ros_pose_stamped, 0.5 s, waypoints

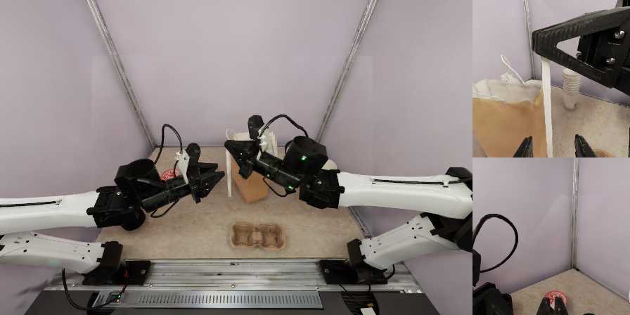R 188 13 419, 52 84 17, 85 -53 0, 6. L 161 51 347, 55 -84 -2, -84 -55 0, 36. Camera -155 -4 663, 77 0 -64, 0 -100 0
right_pose: {position: {x: 0.1876, y: 0.0132, z: 0.4190}, orientation: {x: -0.563, y: -0.311, z: -0.669, w: 0.373}}
right_gripper: {position: 0.0056}
left_pose: {position: {x: 0.1614, y: 0.0509, z: 0.3468}, orientation: {x: 0.627, y: -0.339, z: 0.616, w: 0.335}}
left_gripper: {position: 0.0359}

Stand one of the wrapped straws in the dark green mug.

right_pose: {position: {x: 0.1876, y: 0.0132, z: 0.4190}, orientation: {x: -0.564, y: -0.311, z: -0.668, w: 0.374}}
right_gripper: {position: 0.0046}
left_pose: {position: {x: 0.1812, y: 0.0282, z: 0.3474}, orientation: {x: 0.626, y: -0.342, z: 0.618, w: 0.329}}
